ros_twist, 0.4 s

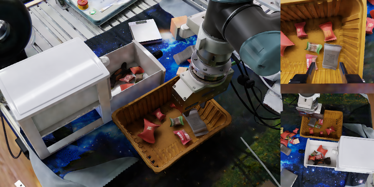R 360 1 76, 1 2 -100, -19 -98 -2, 48. Camera 123 411 724, 46 -40 -79, -65 -76 1

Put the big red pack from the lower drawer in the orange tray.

twist: {linear: {x: 0.192, y: 0.046, z: 0.131}, angular: {x: 0.26, y: 0.07, z: 1.46}}
gripper: {position: 0.044}
